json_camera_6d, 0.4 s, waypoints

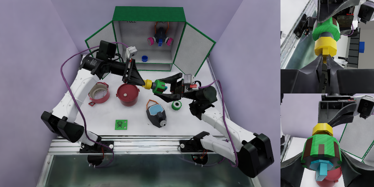R 82 -28 594, -95 -22 -21, 17 -95 25, 62. L 9 -50 577, 96 22 19, 24 -20 -95, 9. Camera 850, 0 -49 -87
{"right": {"position": [0.082, -0.028, 0.594], "rotation": [0.252, -0.207, -0.945, 0.169, -0.952, 0.254], "gripper": 0.062}, "left": {"position": [0.009, -0.050, 0.577], "rotation": [0.170, -0.954, 0.248, 0.240, -0.204, -0.949], "gripper": 0.009}}

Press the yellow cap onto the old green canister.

{"right": {"position": [0.081, -0.028, 0.594], "rotation": [0.249, -0.203, -0.947, 0.167, -0.954, 0.249], "gripper": 0.021}, "left": {"position": [0.015, -0.050, 0.577], "rotation": [0.171, -0.954, 0.245, 0.240, -0.200, -0.950], "gripper": 0.000}}
